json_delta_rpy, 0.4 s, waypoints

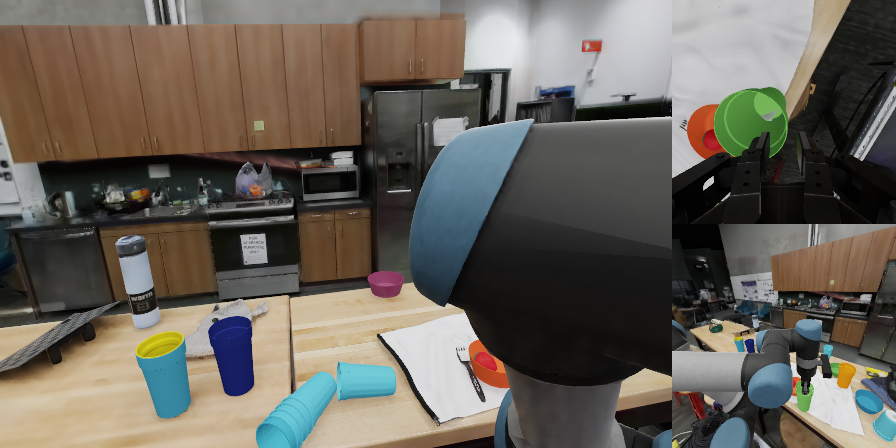R 270 -146 205, 7 2 -100, -94 -34 -8, 25. Camera -152 428 540, 93 -24 -27, -26 -96 -6

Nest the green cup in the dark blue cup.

{"arm": {"position": {"x": 1.7, "y": 0.2, "z": -53.2}, "rotation": {"roll": 0.4, "pitch": -0.5, "yaw": 0.0}}}
